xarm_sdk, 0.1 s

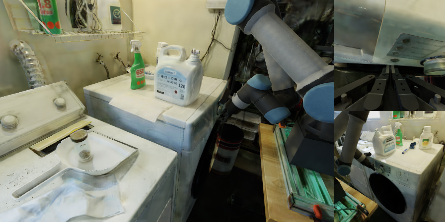R 381 -59 38, 44 -24 -87, -4 -97 24, 1. Camera 331 713 484, 36 -79 -49, -90 -43 3
arm.set_servo_cartesian([381.4, -59.1, 38.0, 164.3, -25.8, 4.6])
arm.set_gripper_position(13)

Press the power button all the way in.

arm.set_servo_cartesian([387.0, -69.0, 34.6, 163.5, -26.0, 5.3])
arm.set_gripper_position(1)
